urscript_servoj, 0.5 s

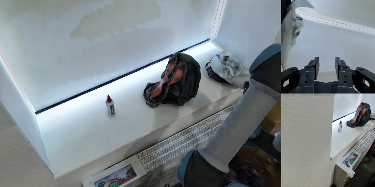R joints -250 -44 126 -112 52 -262, 465 -451 122, 81 -43 40, -24 37 90, 28. Camera -83 330 933, 64 -24 -73, -37 -93 -1
servoj([-4.3672, -0.7729, 2.1928, -1.9488, 0.9080, -4.5753])
rq_move(172)

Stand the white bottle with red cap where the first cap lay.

servoj([-4.2731, -1.1440, 2.2604, -1.6266, 0.9178, -4.3553])
rq_move(170)
